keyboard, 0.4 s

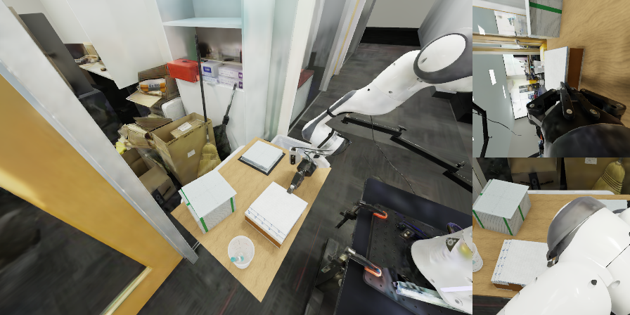R 214 647 422, -65 34 -68, 24 94 24, 6. Camera 753, -4 70 71, 100 5 0

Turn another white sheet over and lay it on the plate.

> a2 r51 w3 x6
